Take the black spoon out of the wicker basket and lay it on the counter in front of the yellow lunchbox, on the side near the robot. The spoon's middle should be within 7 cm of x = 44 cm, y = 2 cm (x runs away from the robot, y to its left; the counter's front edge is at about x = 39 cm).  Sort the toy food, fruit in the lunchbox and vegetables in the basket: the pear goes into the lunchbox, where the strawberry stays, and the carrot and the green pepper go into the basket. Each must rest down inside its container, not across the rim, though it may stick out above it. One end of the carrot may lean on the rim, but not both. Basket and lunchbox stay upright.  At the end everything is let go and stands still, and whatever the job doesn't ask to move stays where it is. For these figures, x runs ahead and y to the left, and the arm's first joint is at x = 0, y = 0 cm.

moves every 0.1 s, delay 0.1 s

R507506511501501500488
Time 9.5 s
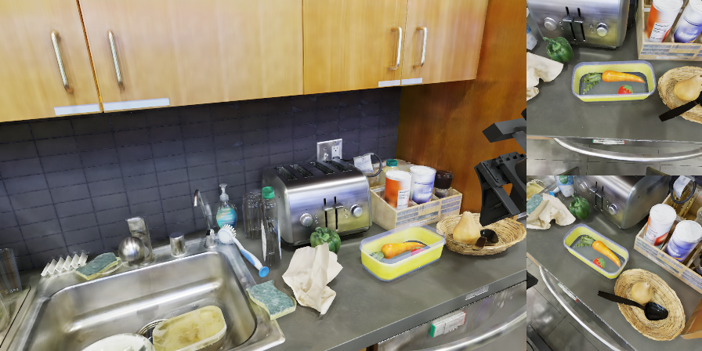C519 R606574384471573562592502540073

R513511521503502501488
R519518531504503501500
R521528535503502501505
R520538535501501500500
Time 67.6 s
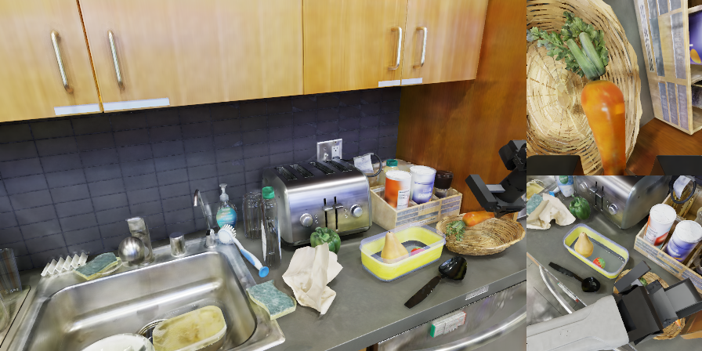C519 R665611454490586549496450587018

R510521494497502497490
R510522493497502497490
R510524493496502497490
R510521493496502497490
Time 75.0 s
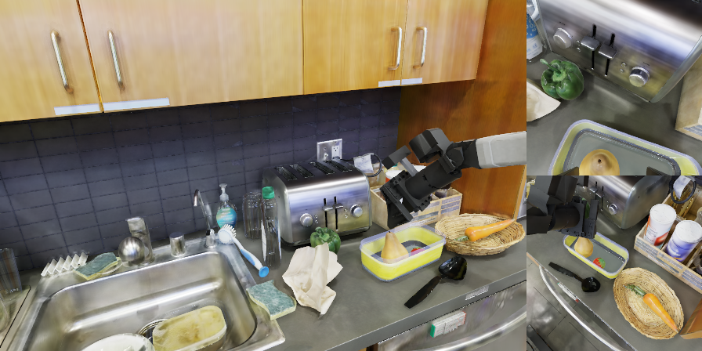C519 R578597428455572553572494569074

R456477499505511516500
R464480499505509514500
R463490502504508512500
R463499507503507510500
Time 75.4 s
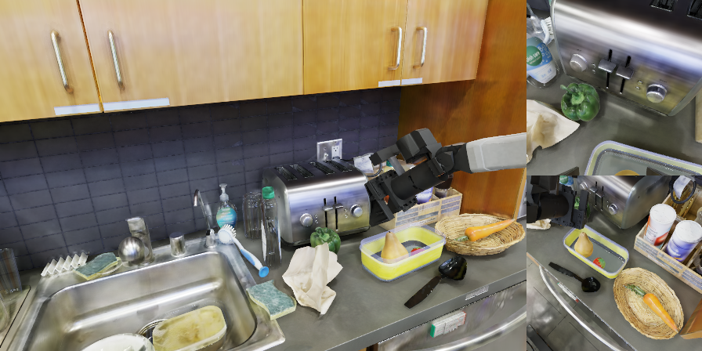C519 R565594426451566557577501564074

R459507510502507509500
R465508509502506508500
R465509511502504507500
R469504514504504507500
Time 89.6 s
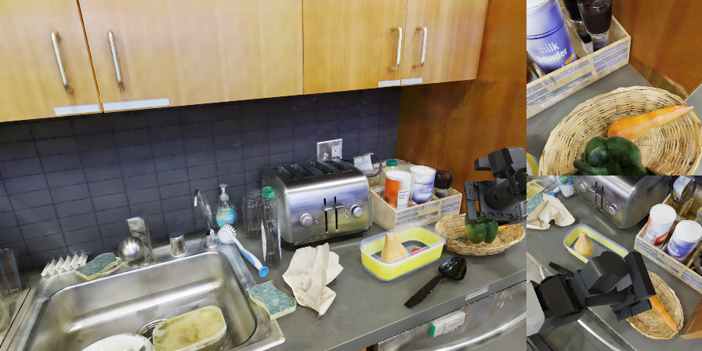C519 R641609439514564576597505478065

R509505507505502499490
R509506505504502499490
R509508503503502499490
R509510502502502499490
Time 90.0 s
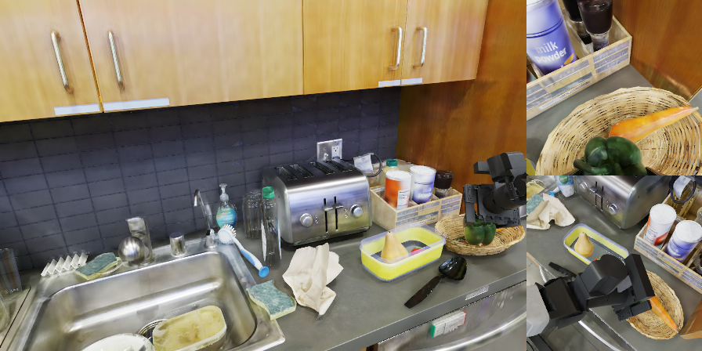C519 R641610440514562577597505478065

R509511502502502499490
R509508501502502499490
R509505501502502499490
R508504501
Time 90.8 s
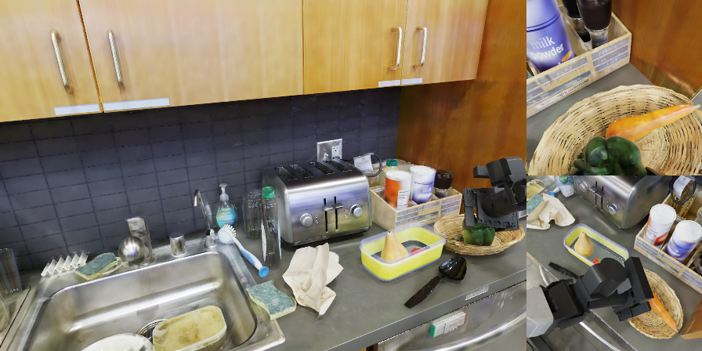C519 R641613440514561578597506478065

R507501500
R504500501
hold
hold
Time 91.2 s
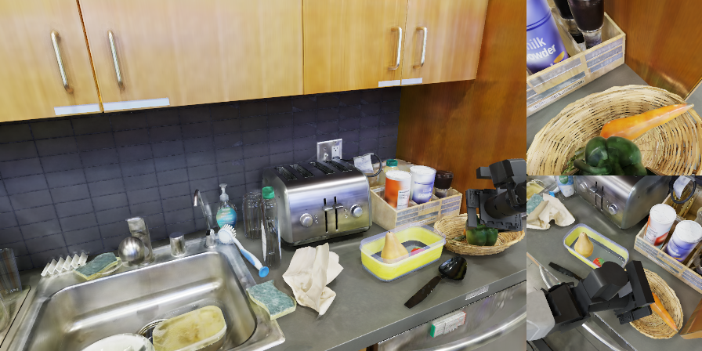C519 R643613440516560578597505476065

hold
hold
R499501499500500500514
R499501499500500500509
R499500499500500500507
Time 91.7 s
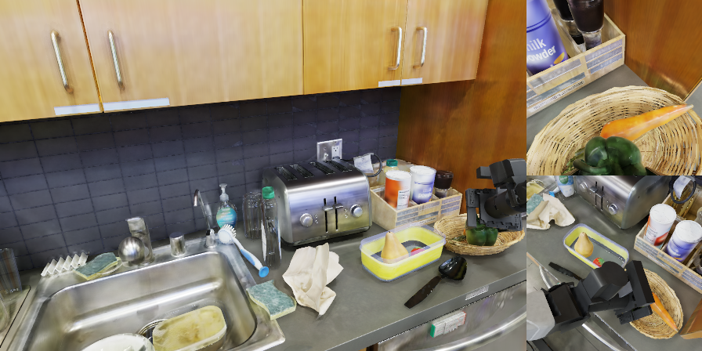C519 R643613440516560578597505476071

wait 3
R498487495
R497474491
R496454485
R495433478
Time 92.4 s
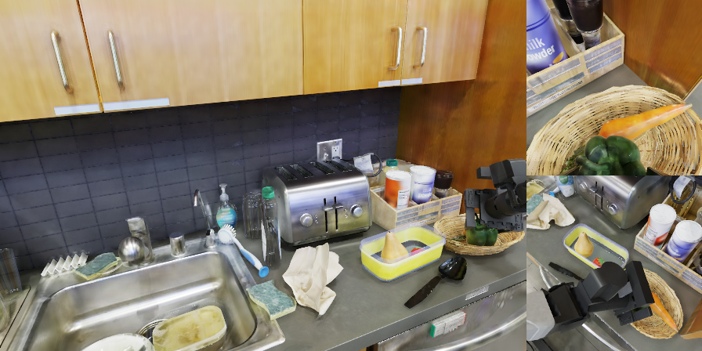C519 R644613440517561578597505475074

R494426479
R493428483
R493449490
R495471491
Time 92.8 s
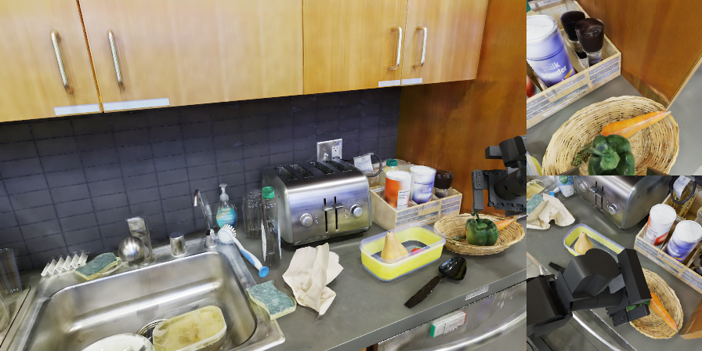C519 R643596436517559579597505475074

R496485491497500501500
R496487492
R496484495
R496482497
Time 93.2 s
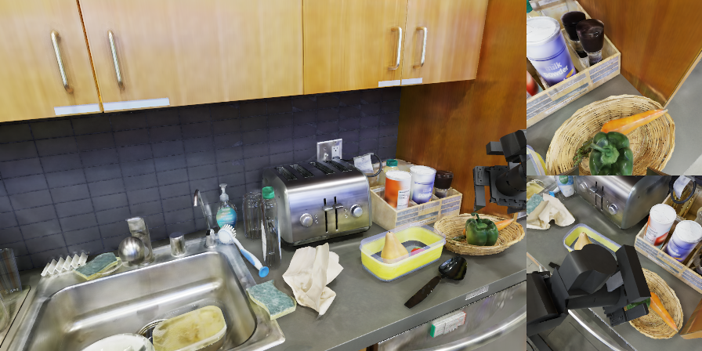C519 R643595434517562577597504475074

R497483499
R498486500
R500492501
hold
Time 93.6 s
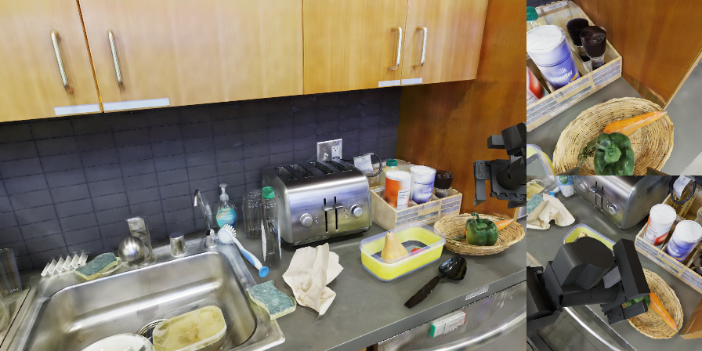C519 R642591433517560578597505475074

R500503500
R500504500
R500504500
R500503500
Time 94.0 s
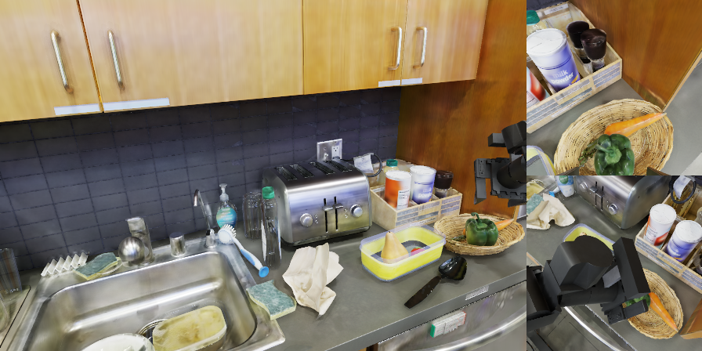C519 R642590434517560578597505475074

R500503500
R500503500
R500503500
R500503500
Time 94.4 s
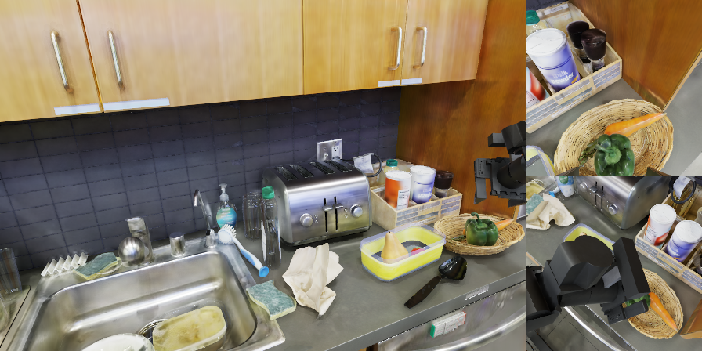C519 R642590434517560578597505475074

R500503500
R500503500
R500503500
R500503500
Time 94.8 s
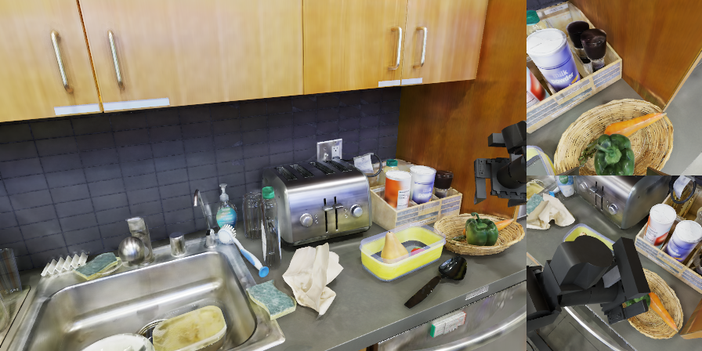C519 R642590434517560578597505475074

R500503500
R500503500
R500503500
R500503500
R500503500
R500503500
R500503500
done
